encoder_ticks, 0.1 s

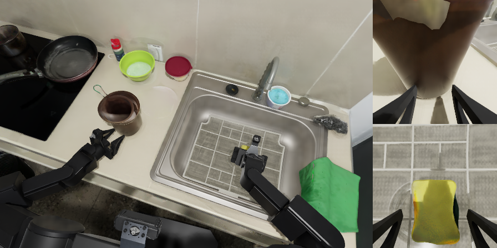R joints -49 51 72 -106 -73 -58 45, 587 -288 -71, 53 -5 -84, -9 -100 0, 90. L joints 13 -67 -42 129 57 31 -10, 510 253 45, 90 -33 -28, -35 -94 -2, 49. Torso joints 60. Base. Camera 202 -103 860, 45 11 -88, 23 -97 0
1488,2627,2862,836,1221,1393,2562,90,2194,1289,1570,3514,2697,2402,1929,49,60,0,0,2048

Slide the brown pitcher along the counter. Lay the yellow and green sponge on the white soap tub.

1498,2615,2860,870,1217,1411,2550,49,2235,1324,1564,3476,2690,2379,1903,50,60,0,0,2048
